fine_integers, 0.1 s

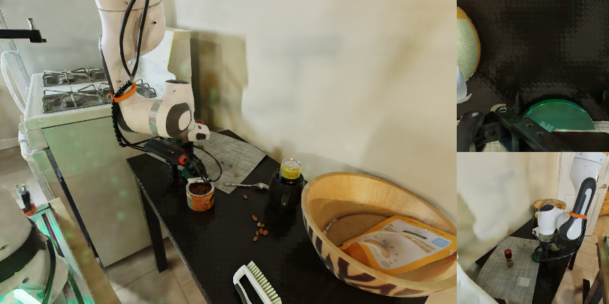R 449 114 2, -1 0 -100, -19 98 0, 88. Camera 108 -429 515, 61 59 -53, 71 -70 4
44942,11443,177,3001,-31172,0,8835

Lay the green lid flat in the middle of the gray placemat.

46111,11206,572,3031,-31232,122,8837
